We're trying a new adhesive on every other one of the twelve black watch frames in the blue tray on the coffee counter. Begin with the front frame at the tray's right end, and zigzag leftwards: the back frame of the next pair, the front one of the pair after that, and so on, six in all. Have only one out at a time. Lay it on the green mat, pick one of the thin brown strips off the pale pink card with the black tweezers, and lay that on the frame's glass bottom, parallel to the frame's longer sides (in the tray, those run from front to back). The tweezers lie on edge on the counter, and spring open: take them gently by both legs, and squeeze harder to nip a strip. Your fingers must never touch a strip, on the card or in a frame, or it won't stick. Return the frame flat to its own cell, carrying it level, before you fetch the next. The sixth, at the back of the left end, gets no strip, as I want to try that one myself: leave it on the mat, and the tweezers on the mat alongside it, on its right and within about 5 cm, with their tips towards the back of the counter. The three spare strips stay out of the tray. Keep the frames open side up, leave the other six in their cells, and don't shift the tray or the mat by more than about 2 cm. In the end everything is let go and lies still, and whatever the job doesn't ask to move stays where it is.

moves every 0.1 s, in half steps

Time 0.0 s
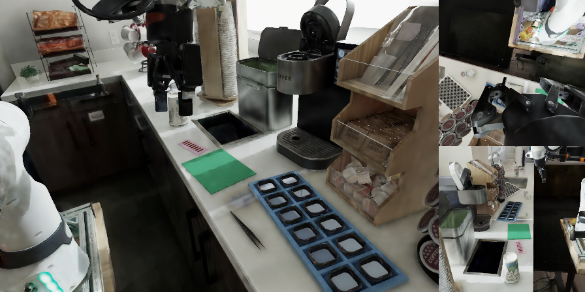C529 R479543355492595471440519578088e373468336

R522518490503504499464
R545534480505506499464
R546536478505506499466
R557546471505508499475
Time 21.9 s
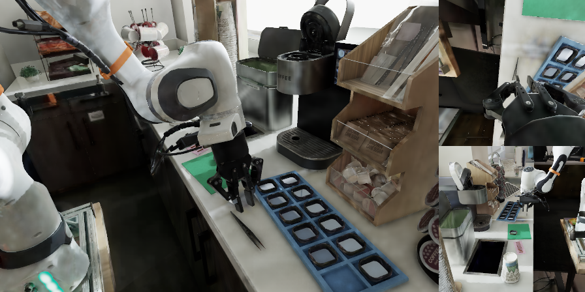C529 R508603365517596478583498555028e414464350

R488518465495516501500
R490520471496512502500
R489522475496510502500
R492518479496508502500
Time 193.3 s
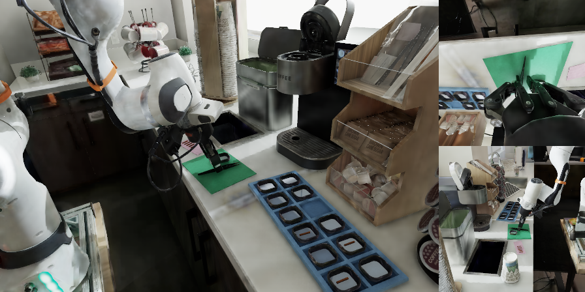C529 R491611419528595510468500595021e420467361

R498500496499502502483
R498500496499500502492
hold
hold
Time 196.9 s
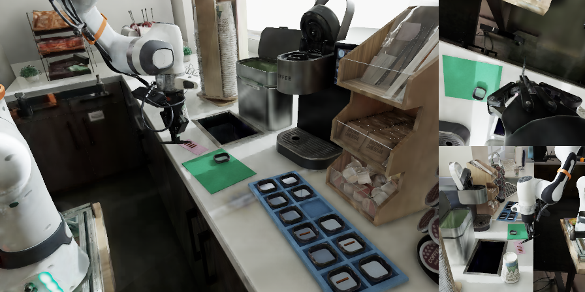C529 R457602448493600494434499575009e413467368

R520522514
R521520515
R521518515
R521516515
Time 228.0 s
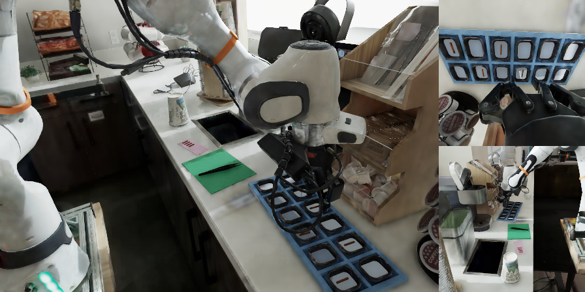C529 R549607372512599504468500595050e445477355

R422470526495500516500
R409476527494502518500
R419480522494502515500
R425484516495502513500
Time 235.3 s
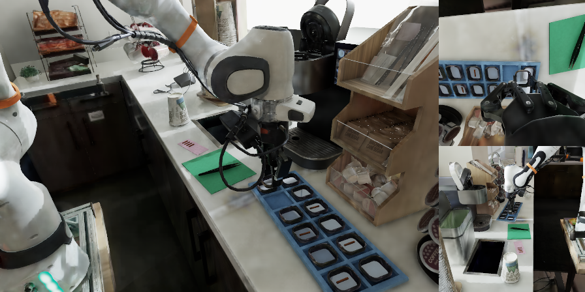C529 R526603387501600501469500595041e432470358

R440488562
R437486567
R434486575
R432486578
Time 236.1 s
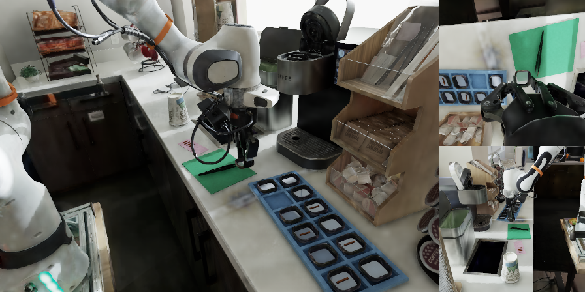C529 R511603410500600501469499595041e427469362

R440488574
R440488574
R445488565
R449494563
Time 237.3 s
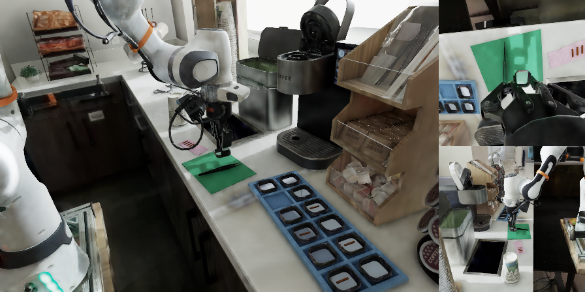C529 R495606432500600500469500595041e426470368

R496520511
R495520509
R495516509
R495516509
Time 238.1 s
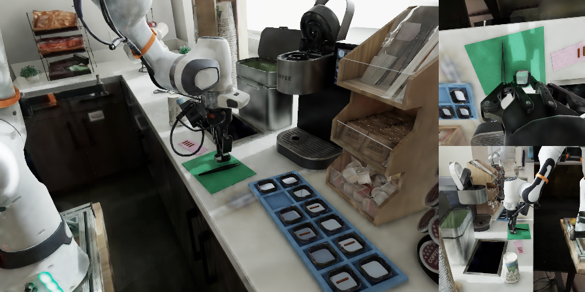C529 R495611433500600500469500595041e429471369

R497500505
R497500505
R496500502
hold
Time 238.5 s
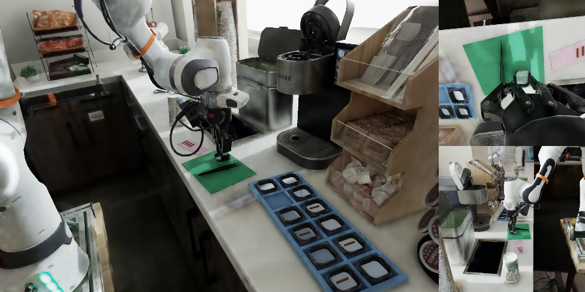C529 R494611433500600500469500595041e429471369

hold
hold
hold
hold
R501498498500500500514
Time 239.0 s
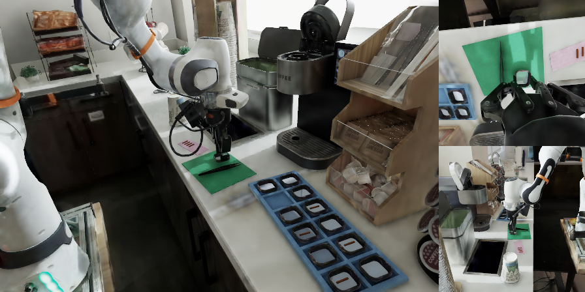C529 R494611433500600500469500595041e429471369

R501496498500500500511
R501494498500500500511
R501494498500500500506
R501478498
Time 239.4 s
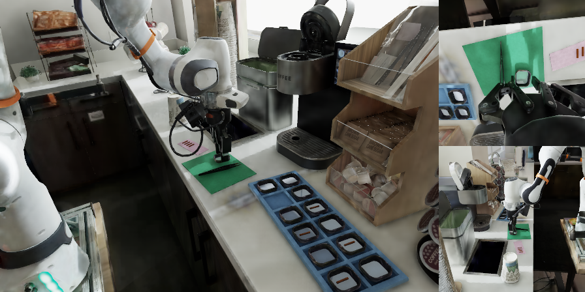C529 R494611433500600500469500595052e429471369

R501464498
R501452498500500500476
R499448495500500500476
R491454480500500496478
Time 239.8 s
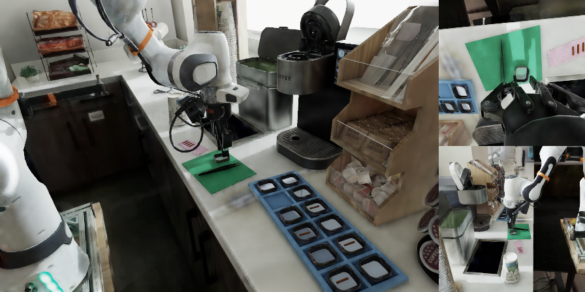C529 R496607434502600501469499595036e427470368

R484462467502500492487
R478474447506498482500
R476482435508498475500
R479486441507498476500
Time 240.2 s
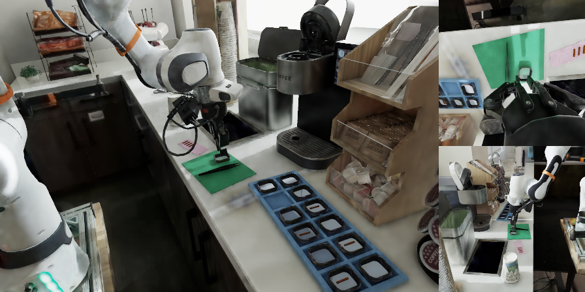C529 R495604429511599504469499595028e421467364

R479492441506500478500
R482494448506500478500
R488498451505500480500
R490504459505500484500
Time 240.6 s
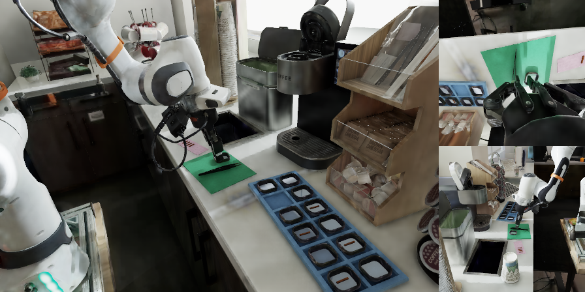C529 R492605423521597508468499595028e416466361

R494504466503502488500
R498504473503502490500
R502504478502502492500
R501502482501502494500
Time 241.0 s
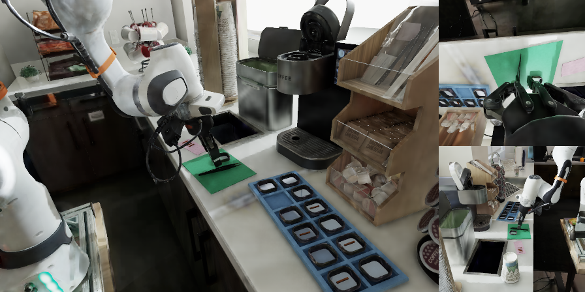C529 R491607420525596509468500595028e415465360

R504504486
R504506489
R508504491
R507504492
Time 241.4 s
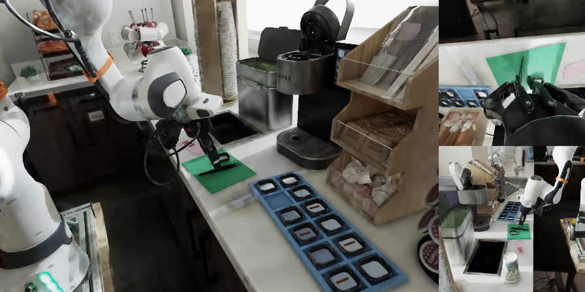C529 R490608418527596509468500595028e415465360

R508502495
R507502497
R508502498
R508502498
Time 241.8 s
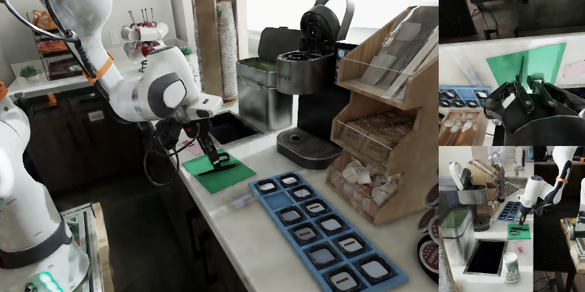C529 R490608418527596509468500595028e415465360

R508502498
R508500498
R504500500
R503500502
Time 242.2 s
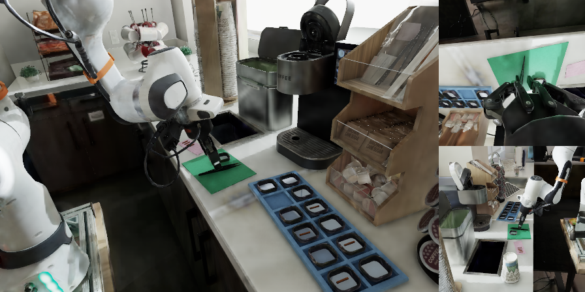C529 R491608418527596509469500595028e416465360

R503500502
R503500502
hold
hold
hold
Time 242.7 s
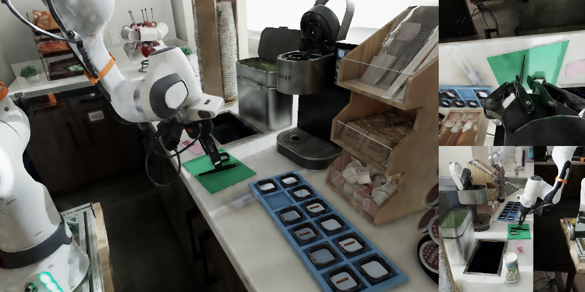C529 R491608418527596509469500595028e416465360

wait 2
R500504500
R502510501
R502514501
R502516501
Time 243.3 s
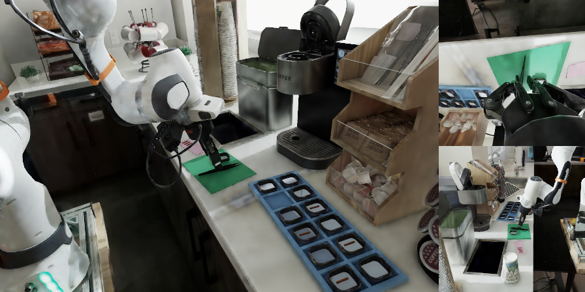C529 R491609418527596509468500595028e417466360

R502516501
R502514501
R501508503
R501504503
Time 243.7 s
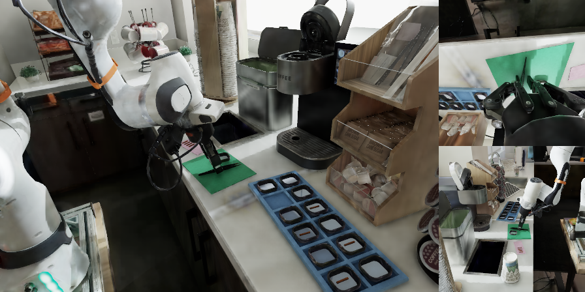C529 R491611418527596509468500595028e420466361

hold
hold
hold
R502500501501502498481
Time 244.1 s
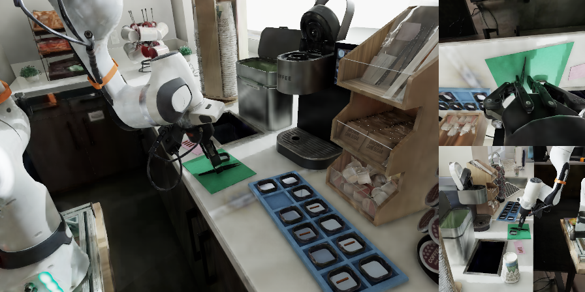C529 R492611418527596509468500595027e420467361

R500500500501500498481
R500500500501500498483
R500500500500500500492
hold
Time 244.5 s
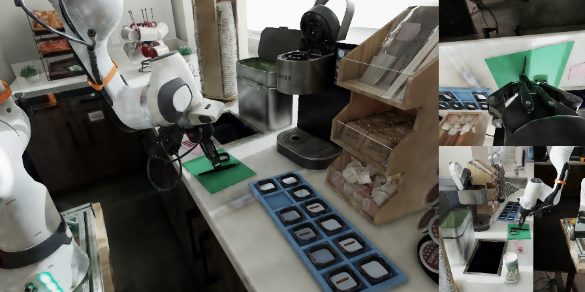C529 R492611418528596509469500595009e420466361

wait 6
R500476500
R500450500
R496434502
R488422500
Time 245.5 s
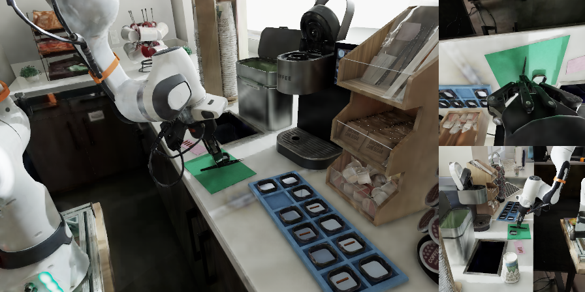C529 R494607419527596511470498595009e417466360

R464432513495490504500
R445444526492484509500
R427464540491480515500
R421478551489476519500
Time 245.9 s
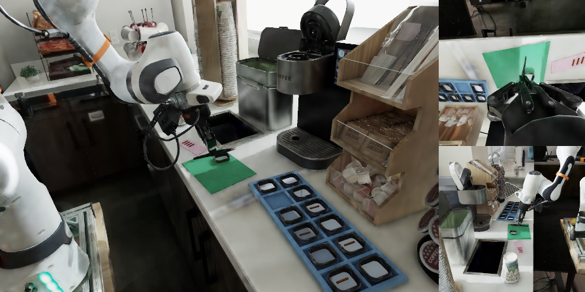C529 R488600424522597510464499593009e409464358

R422486556488476521500
R424490562487474522500
R423492566488474523500
R423494570488474523500
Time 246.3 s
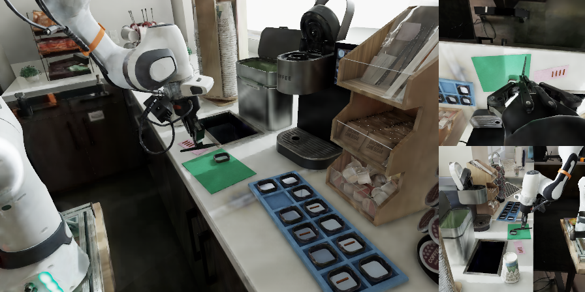C529 R478599432514599507455500589009e407464359

R438498556490478520500
R440500557489478519500
R437502558488478521500
R435502562487478522500
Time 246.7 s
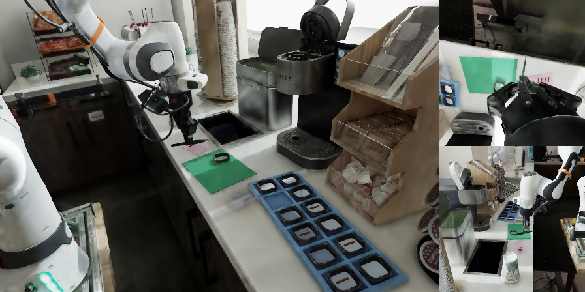C529 R468599441505600502445501583009e409465363

R439504559488480521500
R446506552489482519500
R455508541491484515500
R463506531494488515500
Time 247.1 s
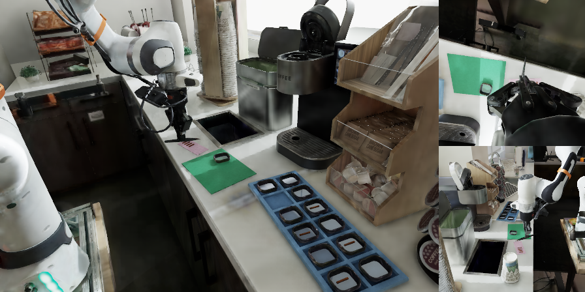C529 R462600448498600498438501579009e413466367

R470508524495490513500
R473508519494492510500
R474508517495492509500
R476506513496494507500
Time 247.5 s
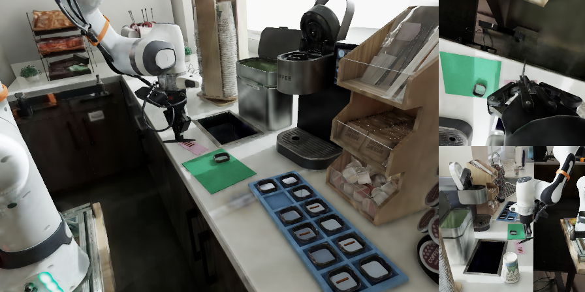C529 R460602451496600496436500577009e415467370

R480508509496494507500
R485510505497496505500
R487506502497496505500
R490506501498496503500
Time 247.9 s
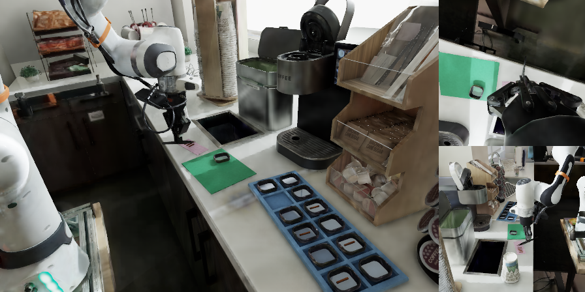C529 R459604451494600495436500577009e416468371

R492504502
R492502502
R492500505
R492498505
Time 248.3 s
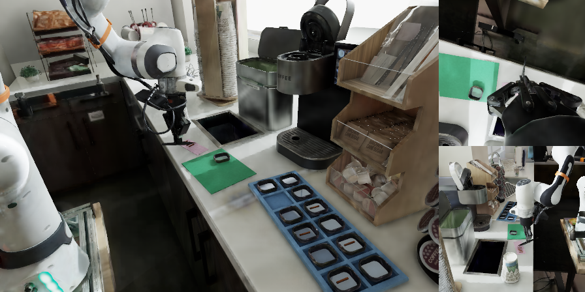C529 R458605451494600495436500577009e417468371

R492498505
R492496505
R492496505
R493498503
R495498501
hold
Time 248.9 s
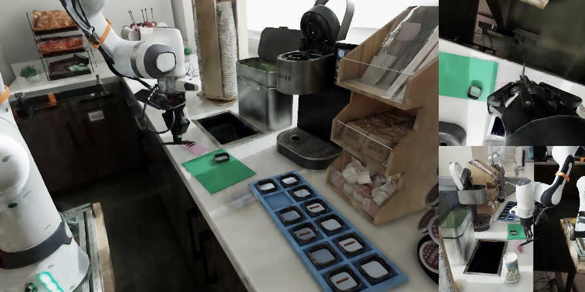C529 R458604452494600495434500576009e417468371

hold
hold
hold
R498502499
R498506499
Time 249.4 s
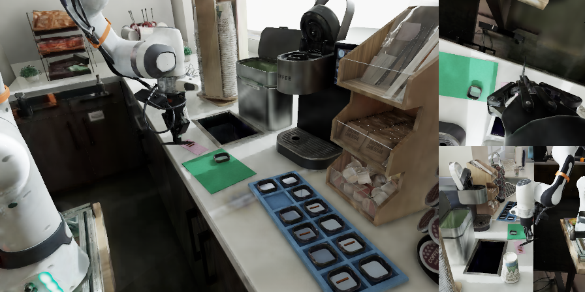C529 R457604452494600495434500575009e417468372

R500508500
R500510500
R502508501
R502508501
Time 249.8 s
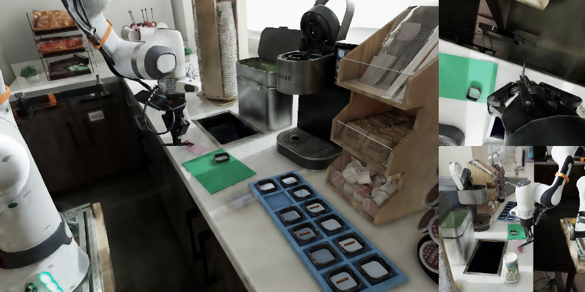C529 R457605451493600494434500575009e417468372

R503506502
R503504502
R503502502
R503502502
R503502502
R503502502
R503502502
R503502502
R503502502
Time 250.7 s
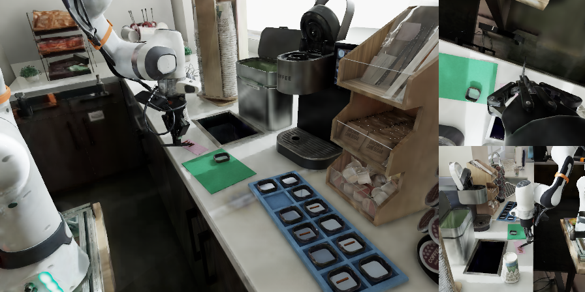C529 R457606452493600494434500575009e418469372

hold
hold
hold
R501502498
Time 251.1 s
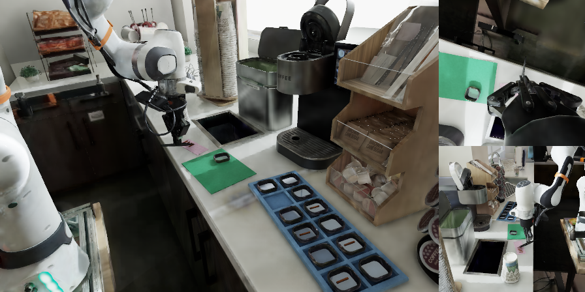C529 R457606452493600495434499575009e418469372

R501504498
R501504498
R499504497
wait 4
R499500497498500499491
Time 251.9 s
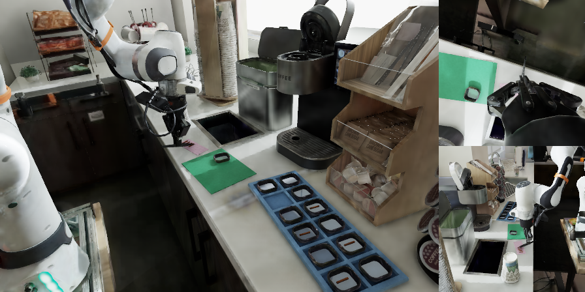C529 R457607452493600495434499575009e418469373

R499500497498500499491
R499500497498500499493
R501500498498500499495
R501500498498500499495
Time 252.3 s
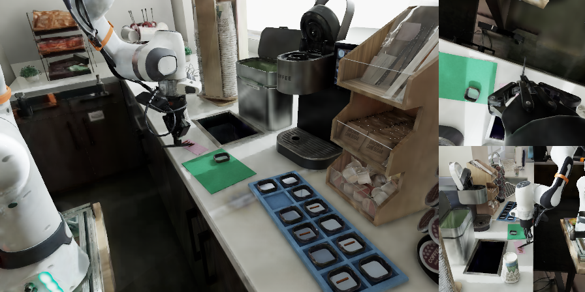C529 R457607452493600495434499575006e418469373

R499500497500500500495
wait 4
R498486499
R498470499
R501460498
R500452496500502500495
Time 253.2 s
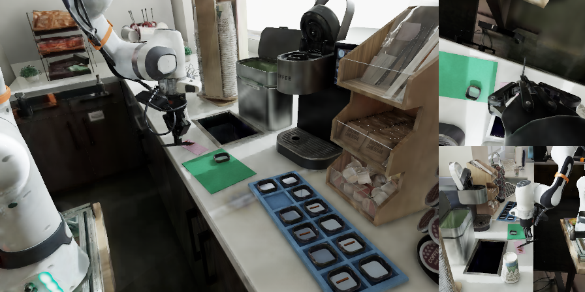C529 R458605452494600495434500575005e417468372

R506454485502506497495
R513458478506510494495
R524470460509518489495
R534478451515524483495
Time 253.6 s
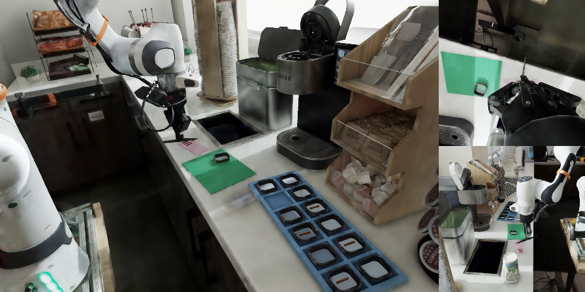C529 R460601451497600497437501577005e414467369

R546484439519528476495
R554488430522532471495
R560488424519532467495
R559486421519532465495
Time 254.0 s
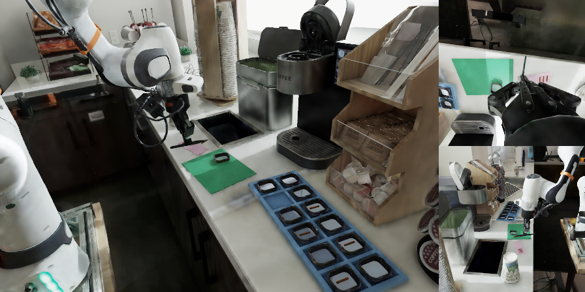C529 R468601443510599506449500586005e410465363

R555488428516530465495
R548488435514528469495
R531488456511520478495
R525498466508516484495
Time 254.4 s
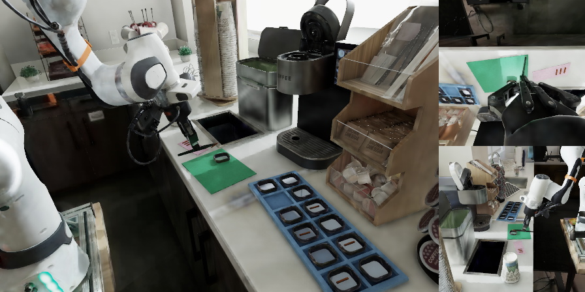C529 R476601433526596510462500593005e406464359

R522504476506512485495
R521508480505510487495
R518512485503508490495
R514516492503506495495
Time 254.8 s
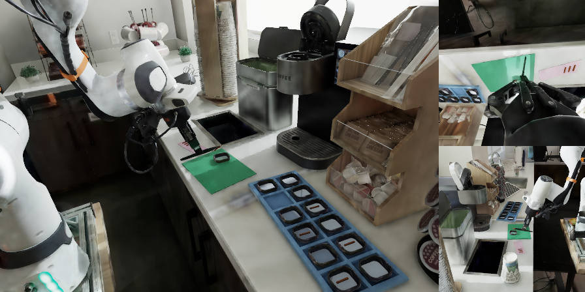C529 R478603429533594511467501595005e406464359

R513516498503504495495
R513518501
R514514504
R514512508
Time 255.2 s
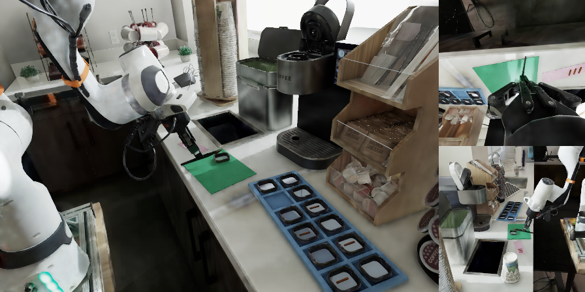C529 R478606427535593511469501595005e409464360

R513512513
R515508514
R515504514
R515500514
